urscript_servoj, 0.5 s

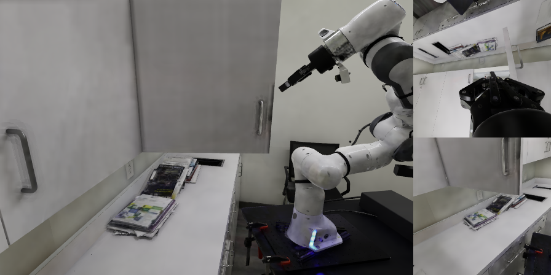R joints -7 -81 18 -129 -14 89 36, 174 21 695, 59 -49 -64, 63 77 -1, 0. Camera 566 758 745, -16 -95 -28, -99 17 0
servoj([-0.1168, -1.4108, 0.3181, -2.2568, -0.2448, 1.5533, 0.6220])
rq_move(254)

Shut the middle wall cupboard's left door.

servoj([-0.6135, -1.2022, 0.7069, -1.8974, -0.1427, 1.3226, 0.9857])
rq_move(255)
